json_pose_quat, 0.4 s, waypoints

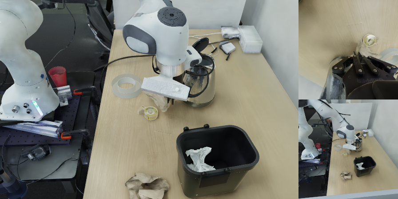R 488 -161 64, 9 15 -98, -86 51 0, 12. Camera 311 -756 656, 12 71 -69, 99 -16 0
{"arm": {"position": [0.488, -0.161, 0.064], "rotation": [0.077, -0.494, 0.865, 0.041], "gripper": 0.012}}

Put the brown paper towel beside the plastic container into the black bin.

{"arm": {"position": [0.503, -0.282, 0.178], "rotation": [0.038, -0.350, 0.935, 0.033], "gripper": 0.000}}
